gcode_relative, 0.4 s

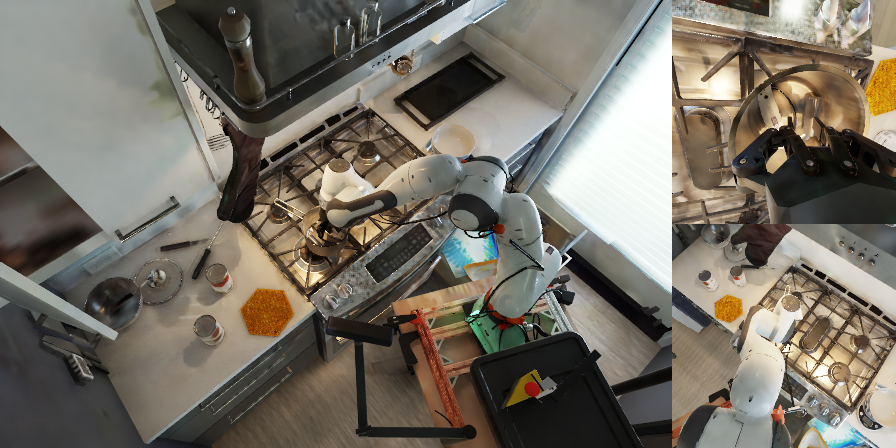R 413 494 110, -12 18 -98, -49 85 22, 38. Camera -321 627 1531, 47 -11 -88, -24 -97 0

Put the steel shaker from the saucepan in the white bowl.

G91 G1 X1.2 Y9.8 Z5.4 A6.4 B3.9 C0.1 S37.0
